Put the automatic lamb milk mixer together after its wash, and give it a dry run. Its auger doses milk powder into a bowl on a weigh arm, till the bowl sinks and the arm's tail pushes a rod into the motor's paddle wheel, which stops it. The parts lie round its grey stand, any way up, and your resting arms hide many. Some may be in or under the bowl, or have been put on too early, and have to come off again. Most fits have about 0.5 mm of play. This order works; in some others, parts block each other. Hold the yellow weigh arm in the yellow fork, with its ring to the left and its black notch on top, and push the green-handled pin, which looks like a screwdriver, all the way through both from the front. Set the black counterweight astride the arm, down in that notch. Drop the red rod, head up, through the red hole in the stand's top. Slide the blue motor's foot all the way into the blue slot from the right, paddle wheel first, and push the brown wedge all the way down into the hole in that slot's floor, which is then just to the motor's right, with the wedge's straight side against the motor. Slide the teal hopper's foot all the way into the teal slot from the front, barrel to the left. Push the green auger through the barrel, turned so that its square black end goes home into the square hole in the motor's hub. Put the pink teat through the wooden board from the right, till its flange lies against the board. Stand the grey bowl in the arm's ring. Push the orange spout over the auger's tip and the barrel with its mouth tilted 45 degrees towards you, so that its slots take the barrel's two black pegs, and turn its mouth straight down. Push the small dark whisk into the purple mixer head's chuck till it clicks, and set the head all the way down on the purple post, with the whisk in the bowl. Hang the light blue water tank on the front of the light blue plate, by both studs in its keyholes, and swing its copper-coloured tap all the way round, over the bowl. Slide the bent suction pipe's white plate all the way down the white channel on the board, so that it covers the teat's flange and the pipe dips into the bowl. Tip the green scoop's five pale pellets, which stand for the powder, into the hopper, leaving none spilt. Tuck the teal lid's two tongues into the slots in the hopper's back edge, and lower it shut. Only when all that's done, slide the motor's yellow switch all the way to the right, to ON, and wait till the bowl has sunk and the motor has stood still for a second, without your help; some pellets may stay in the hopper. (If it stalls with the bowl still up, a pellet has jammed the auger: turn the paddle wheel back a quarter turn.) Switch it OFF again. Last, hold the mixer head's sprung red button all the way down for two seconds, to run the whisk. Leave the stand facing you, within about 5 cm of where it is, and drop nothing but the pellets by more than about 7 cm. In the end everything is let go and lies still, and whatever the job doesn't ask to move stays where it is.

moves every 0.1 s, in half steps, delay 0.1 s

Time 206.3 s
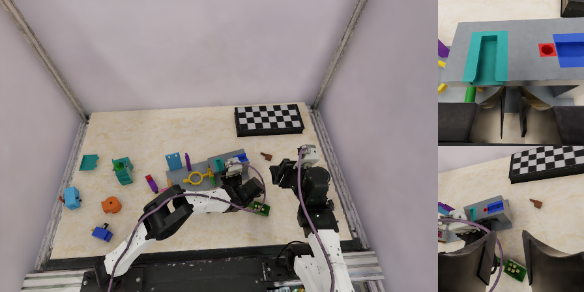C556 R552692360475529592594529517043 L506737378472528592596503529020

L503488510507496496500
L505488509507496496500
L505488509507496496500
L502490508507496496500
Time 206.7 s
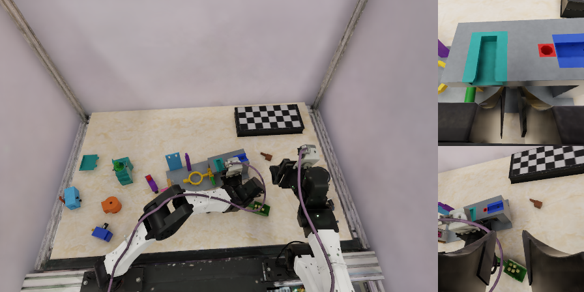C556 R552692360475529592594529517043 L507736378472528592596502529020

L497496505506496498500
L495502504
L494506502
L496508499
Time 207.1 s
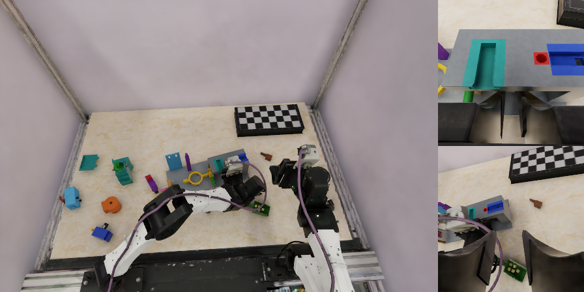C556 R552692360475529592594529517043 L507735379471526592595499530020

L498510499
L499510496
L499512496
L499512496
L499512496
L499510496
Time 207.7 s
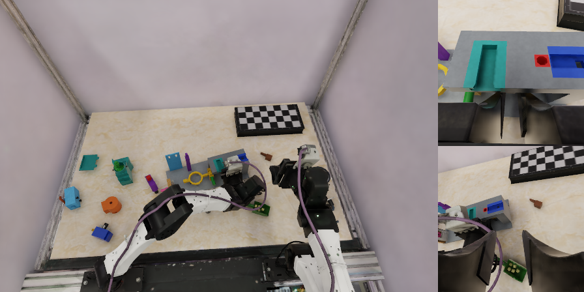C556 R552692360475529592594529517043 L507735380470525592595498531020

L499506496
hold
hold
L504500491
L508498483
